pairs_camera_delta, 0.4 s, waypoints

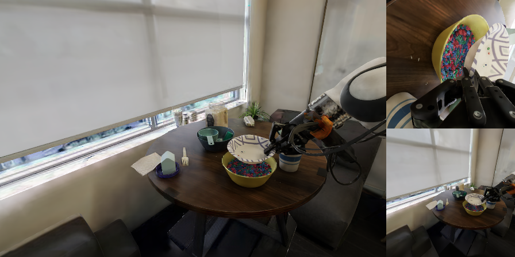R 241 74 580, -59 62 53, -75 -65 -7, 10. Camera 419, -8 -92 -39

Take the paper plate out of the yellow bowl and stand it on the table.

position x=-9 y=-59 z=-6 rotation rx=-1.1 ry=+0.3 rz=+0.2 grip=+1
